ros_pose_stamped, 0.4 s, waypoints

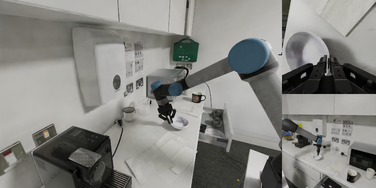R 598 -135 52, -33 -15 -93, 84 39 -37, 7. Camera 412 699 576, 41 -84 -35, -90 -44 -2
pose: {position: {x: 0.5979, y: -0.1352, z: 0.0522}, orientation: {x: -0.529, y: -0.828, z: 0.158, w: 0.100}}
gripper: {position: 0.0066}

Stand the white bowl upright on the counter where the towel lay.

pose: {position: {x: 0.5965, y: -0.1345, z: 0.0440}, orientation: {x: -0.528, y: -0.828, z: 0.156, w: 0.103}}
gripper: {position: 0.0354}
